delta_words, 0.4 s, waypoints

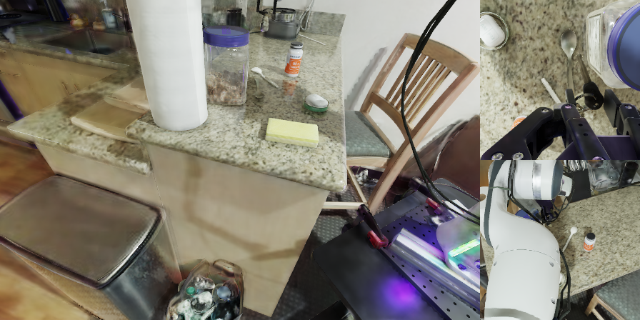R 70 92 676, -3 100 -2, -99 -2 10, 33. Camera 313, 3 66 75, 100 -5 0

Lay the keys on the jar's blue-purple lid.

R left 74 up 25 away 17 tipaway 1 cw 22 tipright 2 close 33
